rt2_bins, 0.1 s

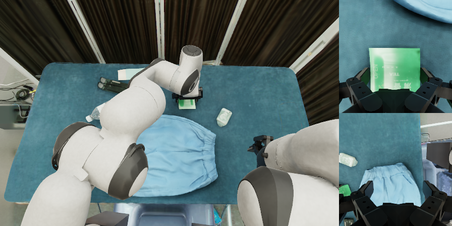R 331 -253 312, 0 2 -100, -100 3 0, 85. L 658 -66 9, -13 -5 -99, -15 99 -3, 85. Camera 252 -17 865, 36 3 -93, 12 -99 1

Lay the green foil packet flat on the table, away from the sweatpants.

0 128 128 128 128 128 128 0 128 128 128 128 128 128 0
